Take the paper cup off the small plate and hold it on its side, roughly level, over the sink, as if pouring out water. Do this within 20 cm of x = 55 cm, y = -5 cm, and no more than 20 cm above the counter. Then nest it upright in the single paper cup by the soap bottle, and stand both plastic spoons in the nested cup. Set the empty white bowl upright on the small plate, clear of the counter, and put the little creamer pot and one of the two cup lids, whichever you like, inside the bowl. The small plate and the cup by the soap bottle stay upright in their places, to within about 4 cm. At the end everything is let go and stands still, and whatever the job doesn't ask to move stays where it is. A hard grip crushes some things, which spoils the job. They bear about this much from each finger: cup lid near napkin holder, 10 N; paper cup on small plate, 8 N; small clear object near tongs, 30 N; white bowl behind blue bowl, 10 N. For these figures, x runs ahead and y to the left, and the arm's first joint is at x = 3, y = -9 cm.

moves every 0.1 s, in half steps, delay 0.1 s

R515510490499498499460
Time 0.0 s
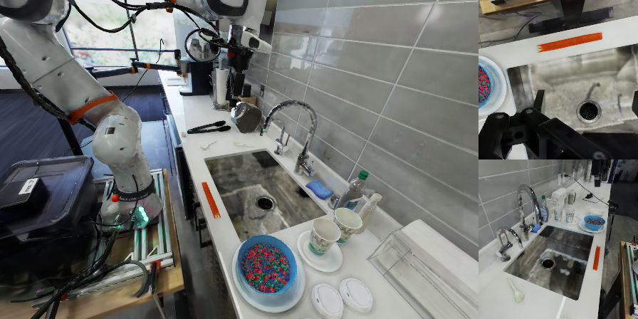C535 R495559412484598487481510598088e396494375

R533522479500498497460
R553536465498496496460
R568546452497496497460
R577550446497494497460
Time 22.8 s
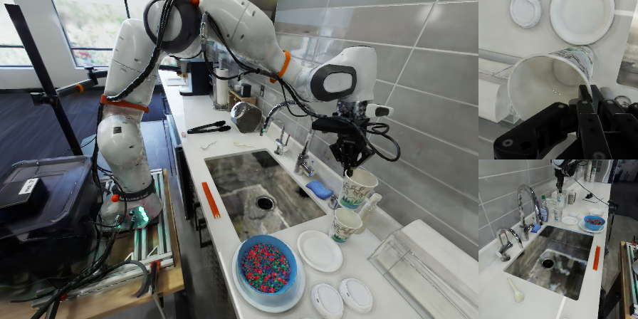C535 R592594369516595473455531584007e464508394

R537544496
R528540499
R527534501
R525532499
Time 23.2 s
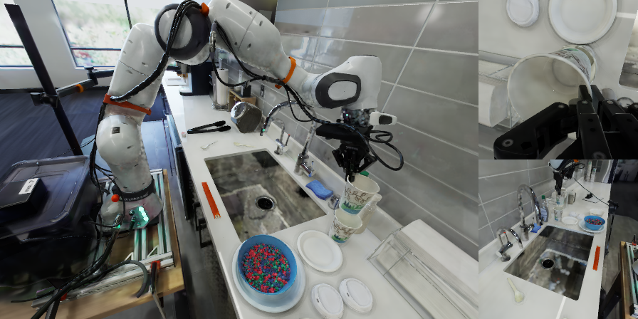C535 R595599368514595473455531584007e468511395

R527530498
R528532497
R528528497
R528524497
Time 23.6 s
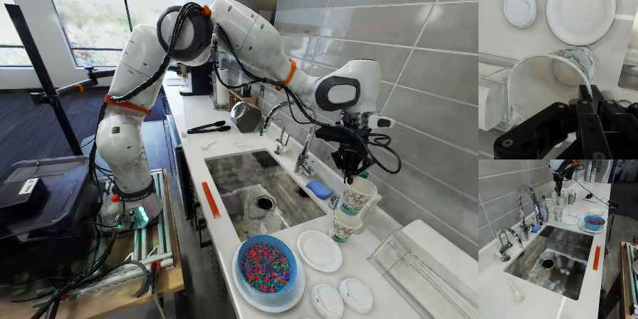C535 R594601368513595473455530584007e469512395

R528518497
R527516498
R527514498
R524514498
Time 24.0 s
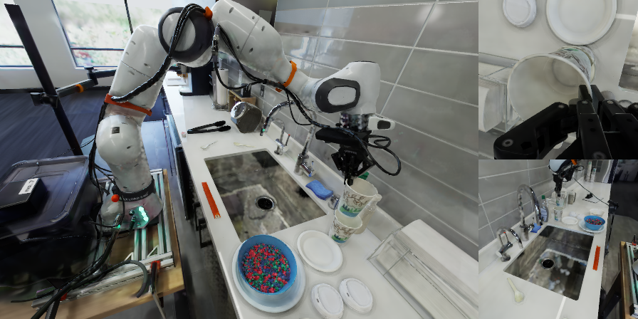C535 R595602368513595473455530584007e470513395

R518512498
R513506498
R506500500
R501496501
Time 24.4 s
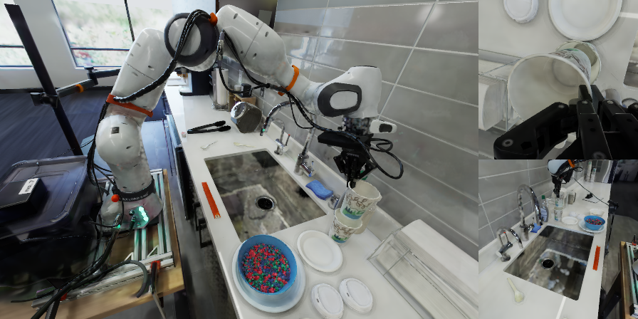C535 R598604368514595472455532584007e472515396

R497494500
R494496500
R494498500
R493498502
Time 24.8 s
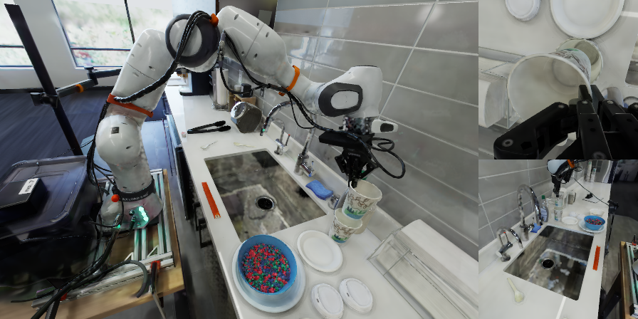C535 R599604368515595472455532584007e472515396

R493498502
R493498502
R493498502
R493498502
R493498502
R493498502
R493498502
R493500502
R493500502
R494502500
R496502502
hold
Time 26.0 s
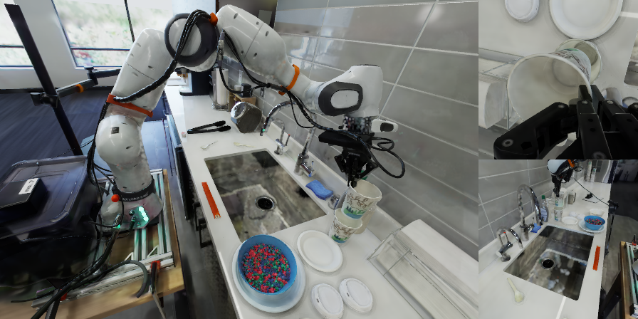C535 R598603368514595472455531584007e472515396

hold
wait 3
R504512498
R507526501
R508538500
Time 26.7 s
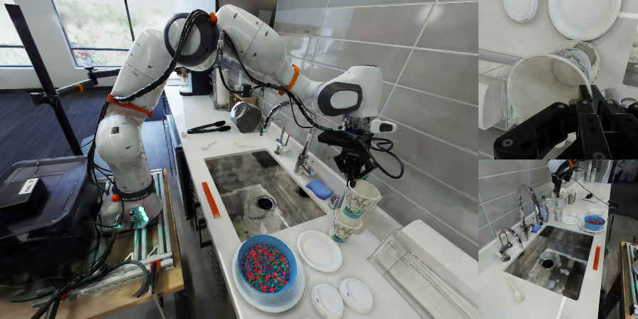C535 R597604368513595472455531584007e472515396

R513548498
R517554497
R520558494
R521558492
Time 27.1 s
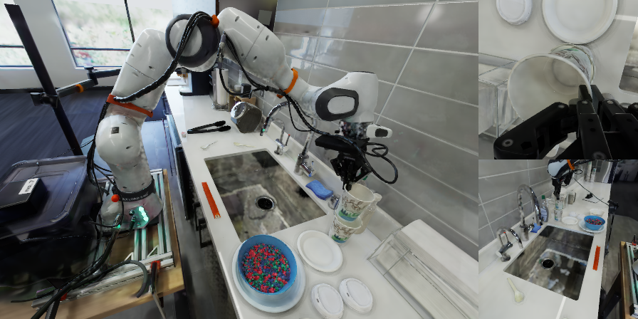C535 R596609369512595473454530584007e472516396

R521558492497502494500
R521556492497502494500
R520552494500502494500
R520540494500502494500
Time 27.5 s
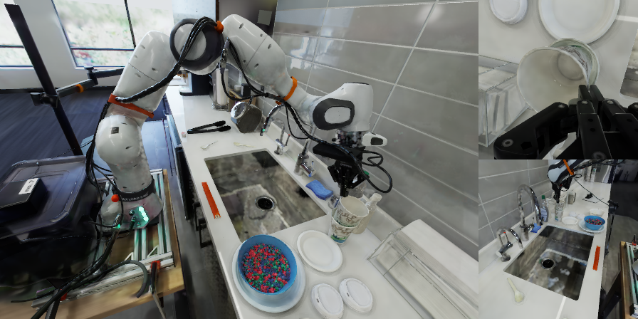C535 R596616369513595472453531583007e474518397

R520536494500504494500
R518532493500504494500
R517532494500504494500
R517532494500504494500
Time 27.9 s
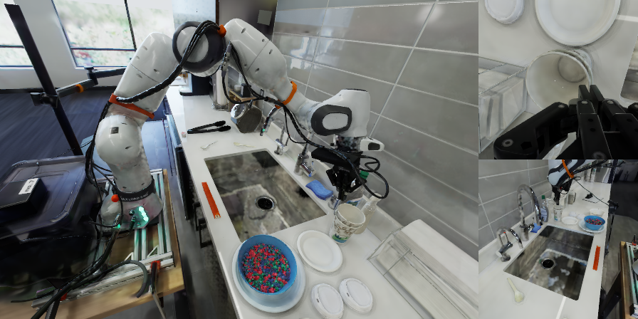C535 R596619369513595472453531583007e475519397

R517532494498504496500
R517532494498504496500
R518528495500504494500
R518524495500504494500
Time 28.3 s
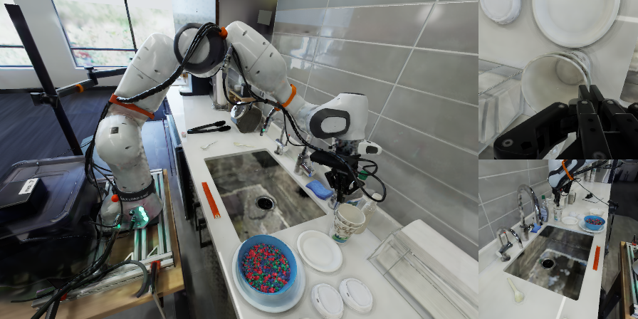C535 R596622369513595472453530583007e476519397

R520518494500504494500
R520516494500504494500
R520514494500504494500
R520514494500504494500
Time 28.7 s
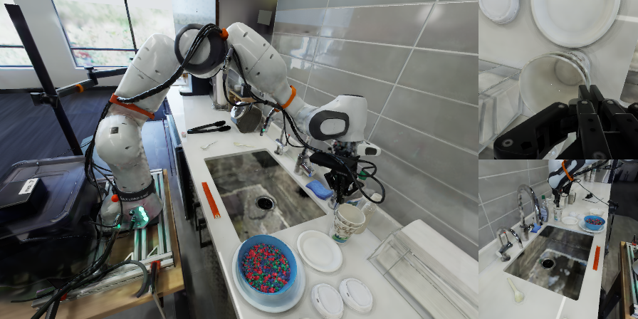C535 R596623369514595472453531583007e476520397

R517512494498504496500
R513510495
R510504498
R510498501
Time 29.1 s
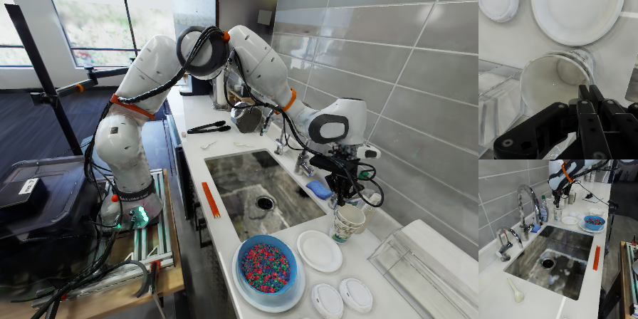C535 R597625368515595472455531583007e477521397

R507494501
R503494500
hold
hold
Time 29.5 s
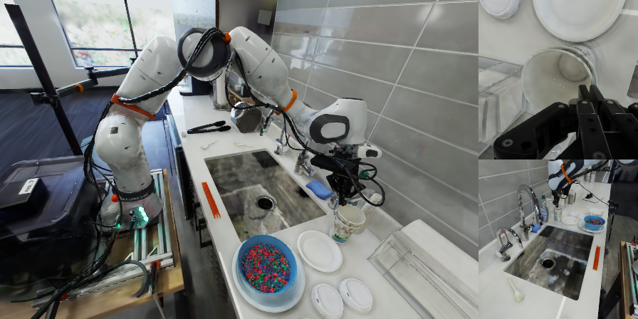C535 R599625368516595472455532583007e477521397

R496500499
R496500499
R496500499
R496500499
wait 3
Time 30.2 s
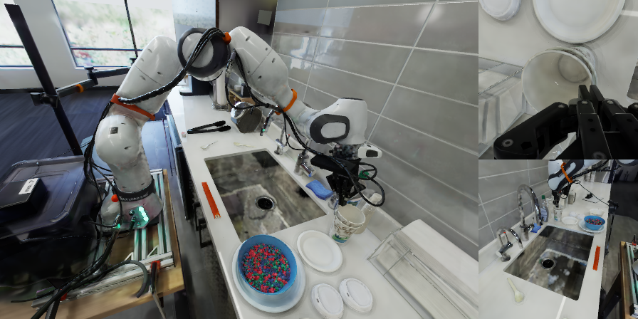C535 R598625368515595472455532583007e477521397

hold
hold
R486470517500500500523
R472440532501502501523
R449442551504504501521
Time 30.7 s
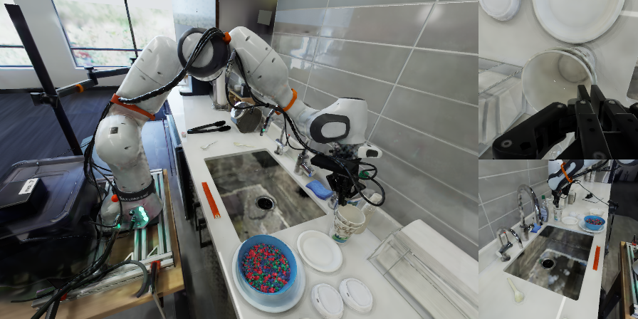C535 R598624369515595472455532584014e477521397

R426452562504504501511
R411472564504506501500
R397492562506506503500
R391504559506506503500
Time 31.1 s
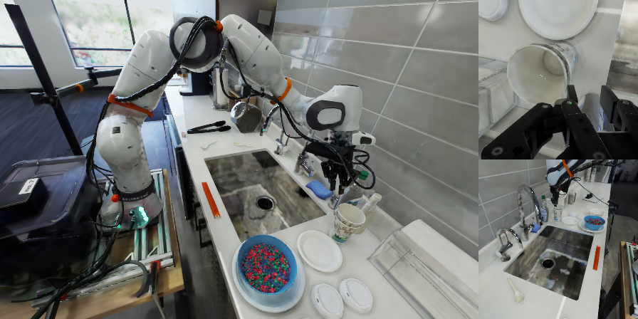C535 R593618378514596474457530585031e472516399

R391506556506506503500
R392504558506506500500
R394502559507506498500
R397502559507506498500
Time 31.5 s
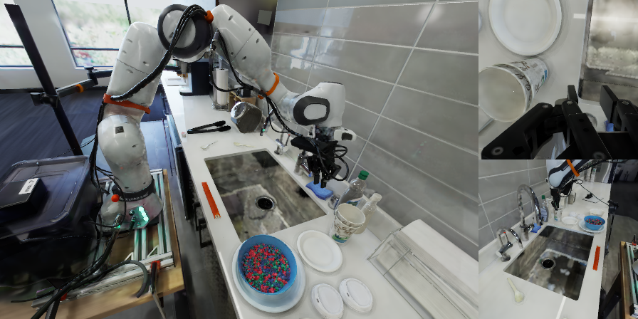C535 R580620388510597476459526588030e464509400

R397504559507506498500
R398504560508504497500
R401504560508504497500
R400506562508504497500
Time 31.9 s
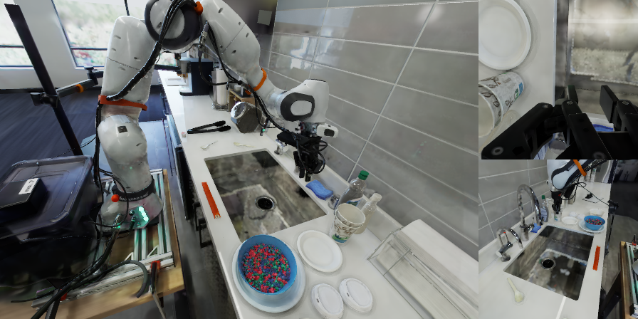C535 R568621397508597478462523590030e457504399

R398506560508504497500
R400506562508504497500
R398506563510504498500
R398506566510504498500
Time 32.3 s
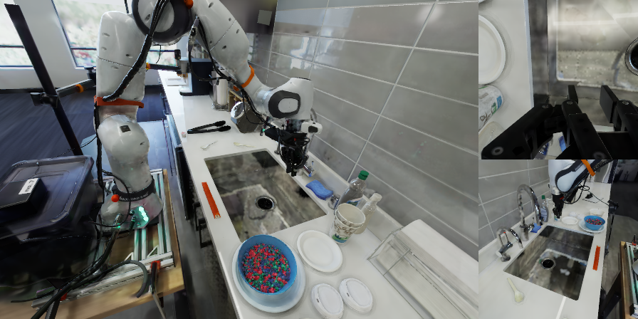C535 R557622406506598480465521591030e451501398

R400506564510504498500
R400506564510504498500
R400506564511504497500
R401506563510504496500
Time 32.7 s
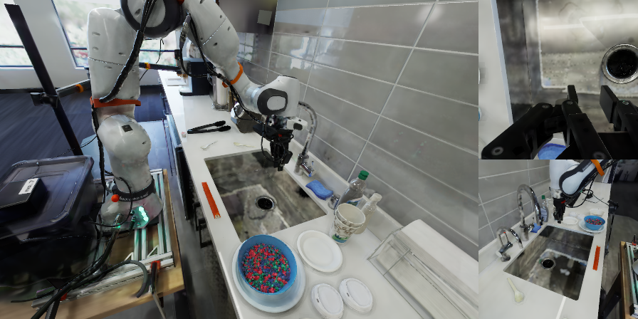C535 R547623414504598483467518593030e446498396

R400506562510504496500
R400506562510504498500
R400506562510504498500
R401506560510504498500
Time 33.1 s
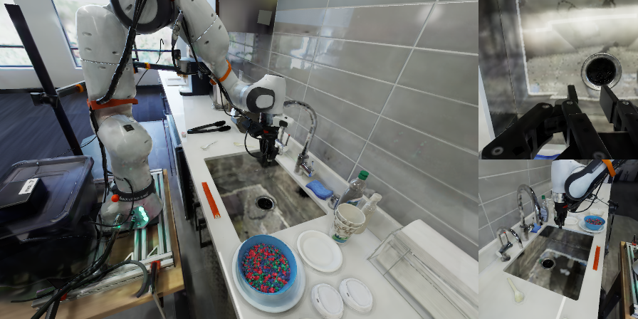C535 R536624423503599485470515594030e441496394

R401508563510506498500
R402508562510506498500
R401508563511506497500
R401510563511506497500
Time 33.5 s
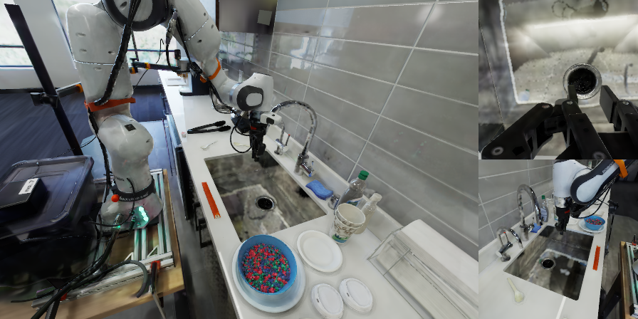C535 R525625433502599488473513595030e437494393

R402510562511506500500
R405510567511506500500
R410510571511506500500
R414512573510508501500
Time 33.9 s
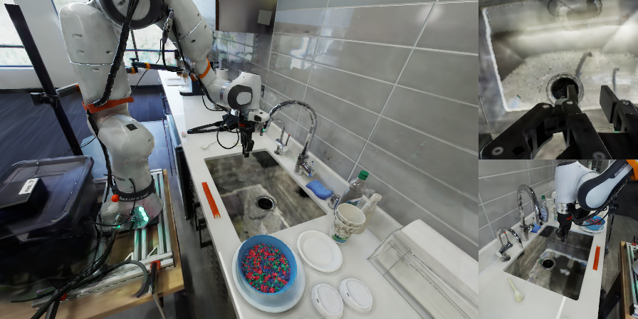C535 R514627442502599490475510596030e434494392

R421514580509508503500
R428516584509510503500
R437518583507510504500
R452524590504510504500
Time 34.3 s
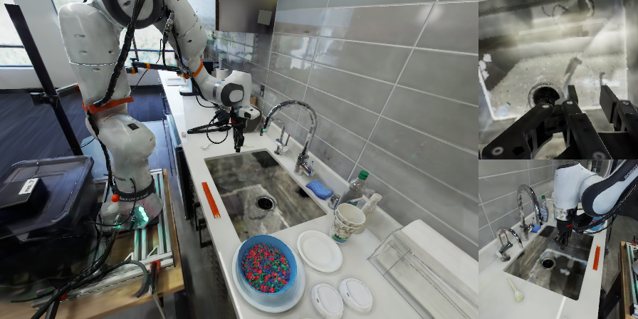C535 R504628454500600492479507597030e432494394

R468528594502510504500
R480530597500510506500
R492532601497510506500
R501532600495510509500
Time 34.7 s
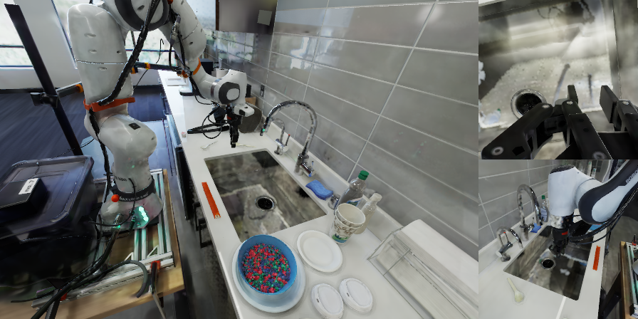C535 R500629467499600494483506598030e434495400

R508532599493510507500
R519532599492510509500
R526532597492510509500
R532532594490510510500
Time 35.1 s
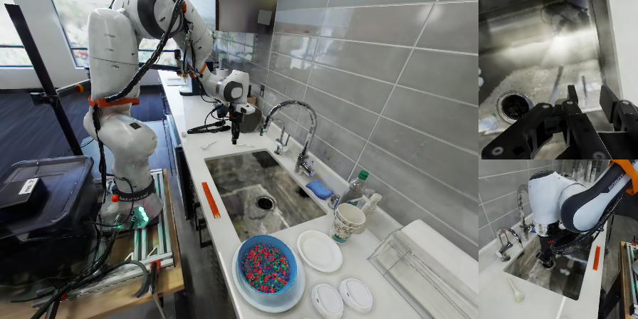C535 R502633482495599491487508599030e440501412

R537530594489508509500
R543530594489508509500
R546530594489508509500
R549532594489508509500
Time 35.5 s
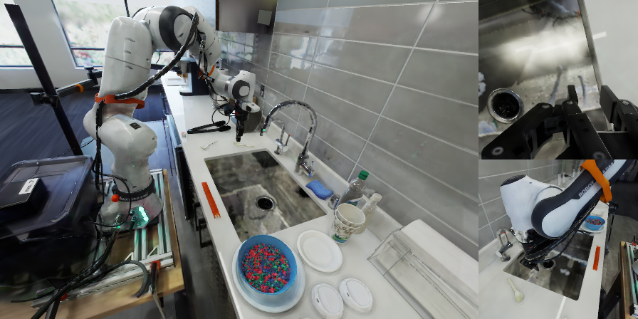C535 R507635492492599487490512599030e445509422

R550532595490510507500
R549530591490508507500
R537526571493508507500
R531524563494506506500
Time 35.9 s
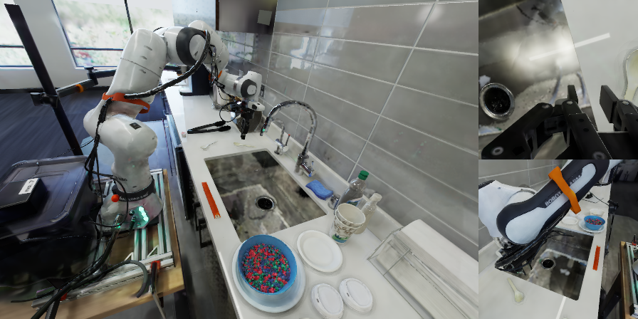C535 R515638505488598482493517598030e452521432

R528520555496506507500
R524516550497506506500
R519514546497506506500
R516514541499504504500
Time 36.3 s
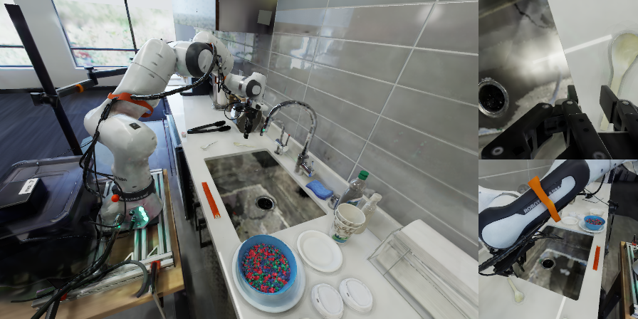C535 R518639510486597480494519598030e456529437

R512512537
R509512534499504504500
R508510532
R506510531
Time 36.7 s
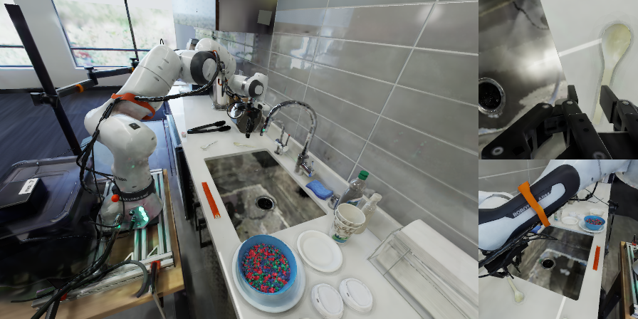C535 R521640513485597479495521598030e458536440

R506510528
R502510524
R499508518
R496506516
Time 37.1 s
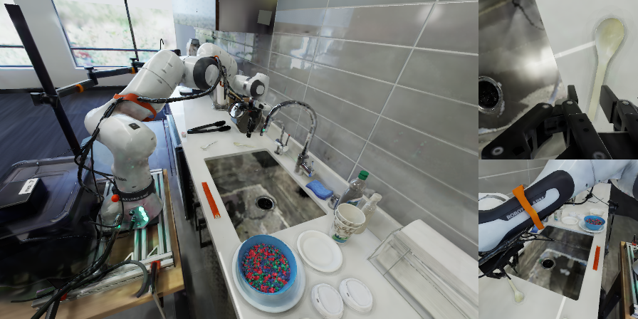C535 R522641515484596478495521598030e460540441

R495504511
R493504510
R495504509
R496504504
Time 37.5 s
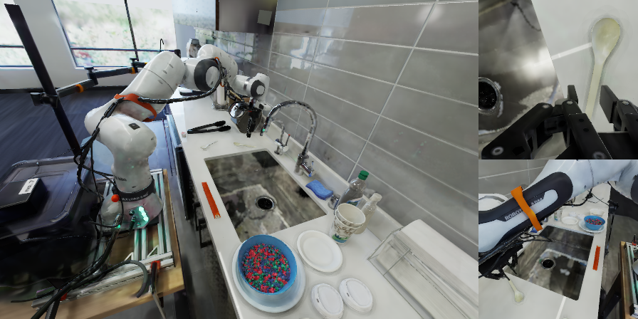C535 R522641516484596479495521598030e460541442

R497502503
hold
hold
hold
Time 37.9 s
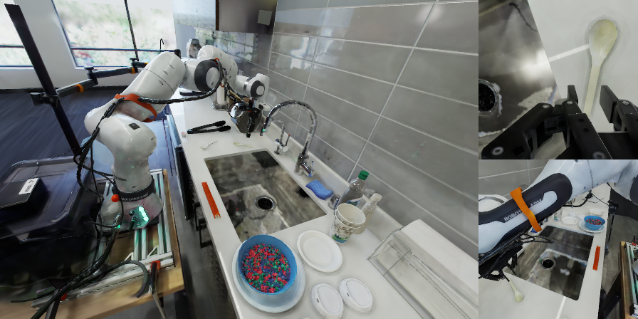C535 R522642517483596479496520598030e461542442

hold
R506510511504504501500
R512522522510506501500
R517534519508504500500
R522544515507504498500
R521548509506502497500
